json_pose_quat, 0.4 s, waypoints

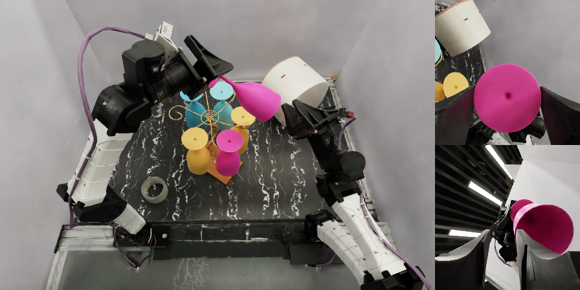R 218 -167 467, 73 42 54, 37 41 -83, 33. L 273 17 527, 73 -65 -21, -22 -51 83, 76. Camera -185 8 959, 51 2 -86, -1 -100 -3
{"right": {"position": [0.218, -0.167, 0.467], "rotation": [0.794, -0.394, 0.277, -0.372], "gripper": 0.033}, "left": {"position": [0.273, 0.017, 0.527], "rotation": [0.480, 0.769, 0.112, 0.407], "gripper": 0.076}}

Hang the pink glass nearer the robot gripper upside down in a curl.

{"right": {"position": [0.243, -0.164, 0.452], "rotation": [0.713, -0.488, 0.268, -0.425], "gripper": 0.034}, "left": {"position": [0.244, 0.094, 0.532], "rotation": [0.398, 0.779, 0.053, 0.482], "gripper": 0.056}}
